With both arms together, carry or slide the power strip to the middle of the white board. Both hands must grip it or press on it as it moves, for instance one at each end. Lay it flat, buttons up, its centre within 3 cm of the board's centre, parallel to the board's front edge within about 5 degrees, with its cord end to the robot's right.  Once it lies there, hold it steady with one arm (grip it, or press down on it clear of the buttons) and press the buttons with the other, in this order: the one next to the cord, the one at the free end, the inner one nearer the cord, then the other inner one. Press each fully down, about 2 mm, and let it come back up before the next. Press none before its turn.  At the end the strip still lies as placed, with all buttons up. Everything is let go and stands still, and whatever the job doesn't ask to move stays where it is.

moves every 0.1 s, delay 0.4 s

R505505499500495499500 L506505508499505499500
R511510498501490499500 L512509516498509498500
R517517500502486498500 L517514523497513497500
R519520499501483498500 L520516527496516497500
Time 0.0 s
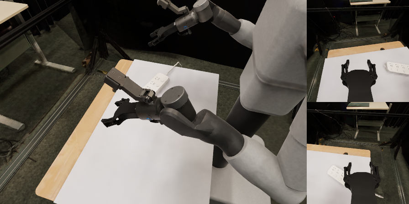C551 R498621445418556511514501599073e627614434 L466621340424556534543502590072e581615284

R514515502501489498500 L514512519497511498500
R514516502501489497500 L513512519497511498500
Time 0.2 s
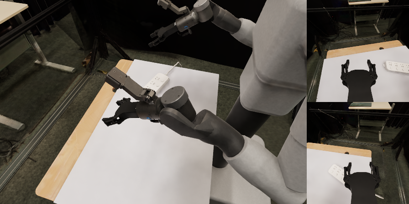C551 R499621444417556506508501600073e629612437 L467622342426556537546502589072e581615282

R516517497501485498500e514472531 L517514524497514497500e482489480
R514516502501489498500e511477524 L513511518497511498500e484490482
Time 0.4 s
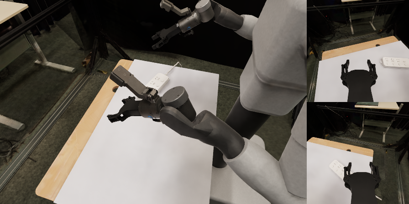C551 R503624443417556497497500600073e634608443 L471625347431559543555503584072e580614279

R514518500501489498500 L511512517496511498500
R515519497501485498500 L516516524497514497500
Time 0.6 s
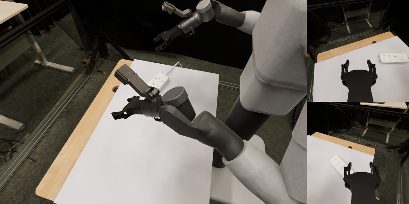C551 R505627443418557491488500599073e638604449 L474627351436561547561504579072e578612275

R513517500502489497500 L512512518498510498500
R512517500501489498500 L512513517497510498500
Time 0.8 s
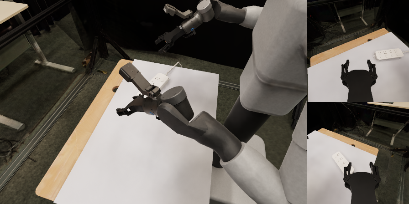C551 R508630443420558483478499598073e640599454 L478630356442563552569504573072e575610272

R513519496501484498500 L515517522496514498500e475489492
R511518500501489498500 L511514517497511498500e479490493
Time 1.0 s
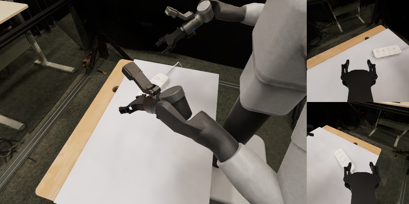C551 R511633442422558475469499595073e642595458 L480632360447565555575504567072e571609270

R509517500501489498500 L510515516497511498500
R512520496501485498500 L514518523497514497500
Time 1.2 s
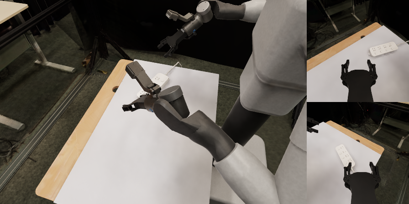C551 R513636442426559470461499592073e642592461 L483635363453567557579504561072e568608269

R508516500501489499500 L510515517497511498500
R506516498501489499500 L507515515497510499500
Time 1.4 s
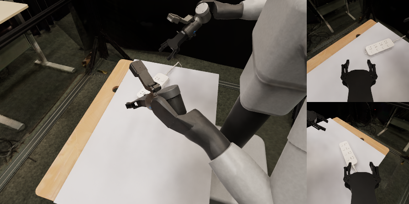C551 R516640441430560462452499588073e641589464 L486638368459569560585504553072e564606268

R506518496501488498500 L508518515497511499500
R505518498501489498500 L508518515497511498500
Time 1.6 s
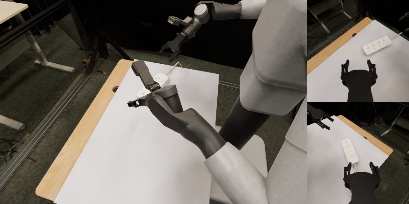C551 R518643440434561456444499583073e640588466 L489641372466570562589503546072e560604267

R502510500501494499500 L503510508498506499500
R500508499500495500500 L501508506499504499500
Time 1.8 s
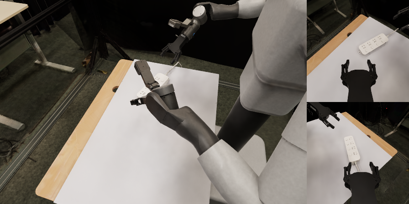C551 R519646439438562451437499578073e638588467 L491644375471572563592503539072e556603268

R500508497500494500500 L502510507499505499500
R500509498501494499500 L502511507499506499500
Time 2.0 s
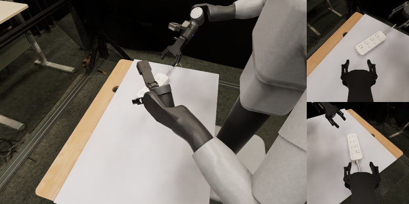C551 R521650438444563446431500572073e635588468 L493648378478574564595502531072e553603269

R500507498501495499500 L501509506499505499500
R499506498500496500500 L500508504499503499500
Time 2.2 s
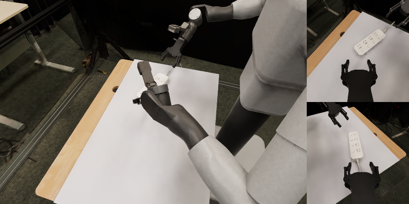C551 R521651438446563444428500569073e633588468 L494650380480575564596502527072e551602270

R500505498500496500500 L501506504499503500500
R500505498500497499500 L501506504499504500500
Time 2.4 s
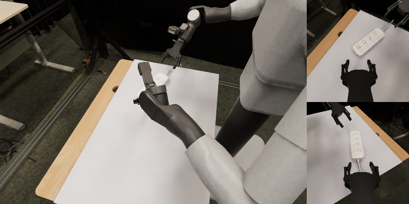C551 R521653438449564442425500566073e631589468 L494652381484575564597501524072e549602271

R499505498500497499500 L501506505499504499500
R500505498500497500500 L500505504
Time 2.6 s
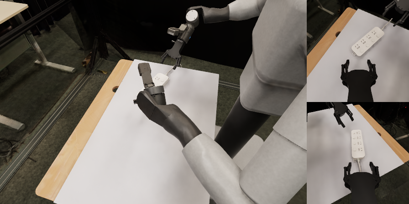C551 R521654438451564441423500564073e630590468 L495654381486576564598501521072e548601272

R500502500 L500502503
hold
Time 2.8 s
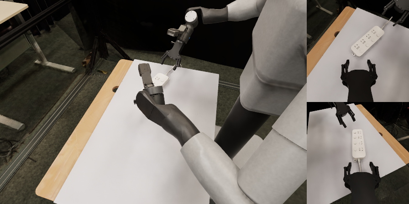C551 R521655437453564439421500561073e628590468 L495655382488576563598500519072e547601273

hold
hold
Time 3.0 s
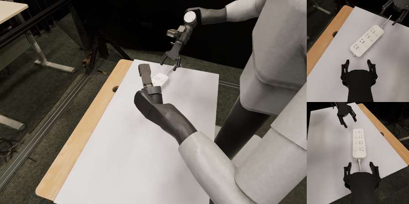C551 R521656437455564438420500560073e627591468 L495657383490577563599500517072e545601274

R495511492 L501508504500500500484
R491519486 L501514506500500500484
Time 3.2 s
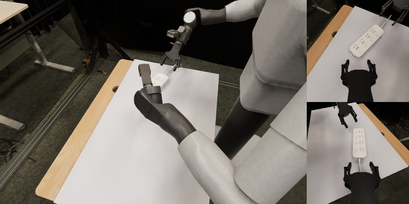C551 R521657437455564438419500559073e627591468 L495657383490577563599500516072e545601274

R491520483 L502516506500500500489
R492516488 L501513504
R493510489 L501510505
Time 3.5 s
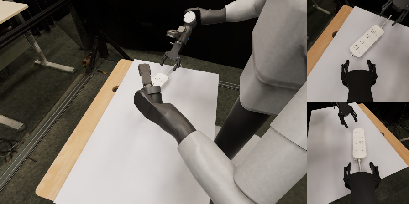C551 R521657436455564438419500559073e626592468 L495657384490577563599500516070e545601275

R493505490 L500507505
R493502491 L499505505
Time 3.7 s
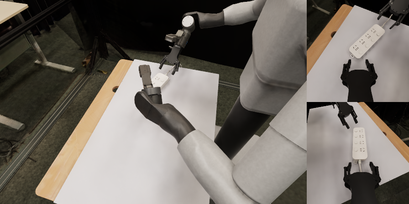C551 R519662433455564438419500559073e624594466 L495660385490577563599500516058e545602276

R494502493 L498503504
R495502494 L499503503
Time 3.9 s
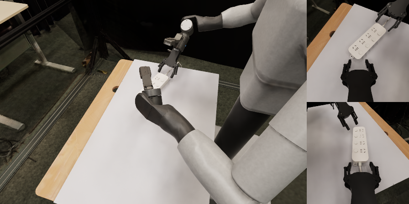C551 R518664431455564438419500559073e622596464 L495662386490577563599500516057e546603277

R496502494 L499503503
R496502494 L499503503
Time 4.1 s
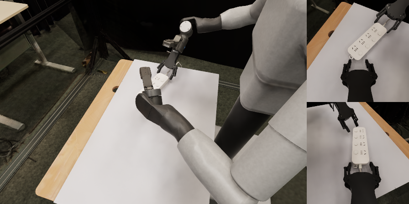C551 R517665429455564438419500559073e621597463 L495664387490577563599500516057e546603278

R496501494 L499503504
R497501497500500500485 L499502502500499500471
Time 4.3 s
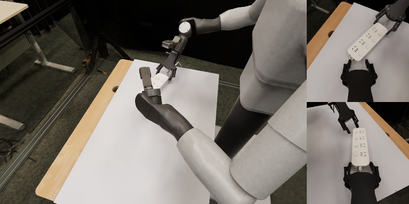C551 R515665428455564438419500559073e620598463 L495664388490577563599500516057e545603279

R498500499500499500485 L499500501500499500471
R499500500500500500490 L500500500500500500481
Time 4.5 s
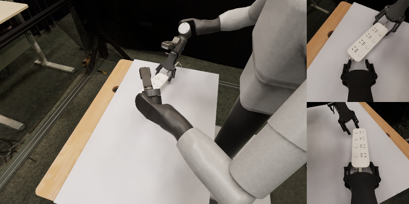C551 R515666426455564438419500559073e620598462 L495665388490577563599500516057e545604280

R501500498500500500491 L501499501501500500494
R501500497500500500491 L502499501
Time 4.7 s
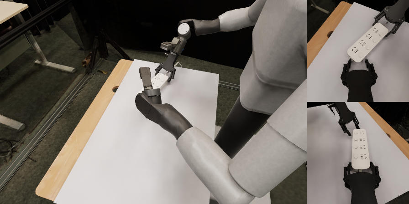C551 R514666426455564438419500559070e619599462 L495666389490577563599500516052e545604280

R501500497500499500491 L502499501
R501500498 L502499502
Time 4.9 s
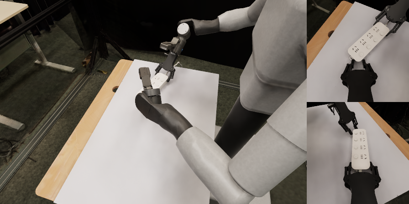C551 R514666426455564438419500559067e619599462 L494666389489577563599500517034e545604280

R501500498 L502499502500501500507
R501500498 L502499501
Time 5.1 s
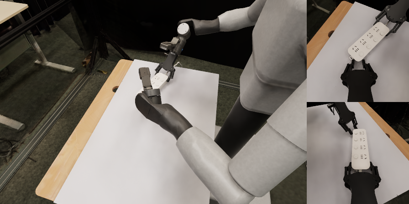C551 R514666426455565438419500559067e619599462 L494666389489577563599500517032e545604280

R501500498 L502499501
R501500498 L501499502
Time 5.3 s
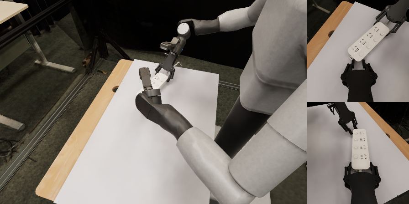C551 R514666426455565438419500559067e619599462 L494666389489577563599501517032e546604280

R501500498 L501499502
R501500498 L501499502
R501500498 L501499502
R501500498 L501499502
R501495487499498500490 L502494495501498500500
R501490476499495500490 L504489488501496500500
R500490467499493500490 L506489477501494500500
R500491462499492500490 L507490471501494500500
R502493460499492500490 L509492469501494500500
R502494460499492501490 L509493469501494501500
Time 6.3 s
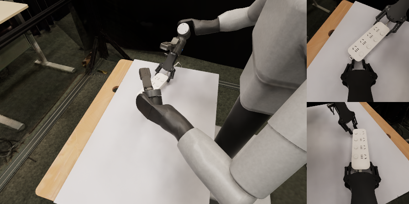C551 R514665424456565438418500558067e618599462 L495665387488577562598500519032e547604278

R503496459498492500490 L509494468501494501500
R502496460498492500490 L509495469502495500500
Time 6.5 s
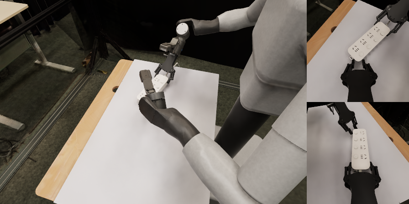C551 R513664419459565437416500555067e617599462 L496664381485577562597500523032e550603274

R502497460498492500490 L508495469502495500500
R502498459498491500490 L509496468501494501500
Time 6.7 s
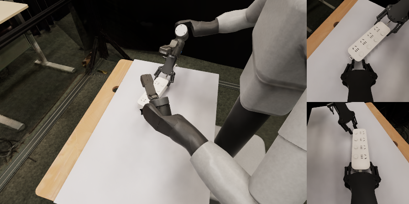C551 R513663413461566435414499551067e615600460 L497663374482578561596500528032e554602268

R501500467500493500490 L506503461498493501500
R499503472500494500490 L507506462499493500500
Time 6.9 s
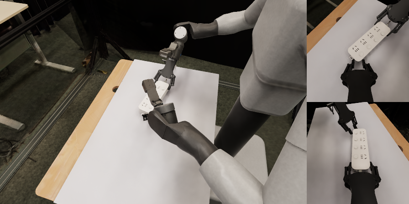C551 R513663406464566434412500547067e614602459 L499663367480578560595500532031e559600262

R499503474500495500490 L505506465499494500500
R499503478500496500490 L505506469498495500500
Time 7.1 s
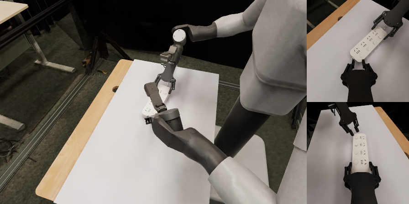C551 R513662398468564430409500542067e611603457 L501661362478576561594499535030e563598257

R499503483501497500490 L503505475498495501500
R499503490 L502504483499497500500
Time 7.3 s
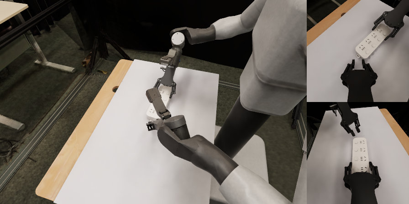C551 R514663391472564429407500537067e608604455 L503661355475576560592499539030e567594253

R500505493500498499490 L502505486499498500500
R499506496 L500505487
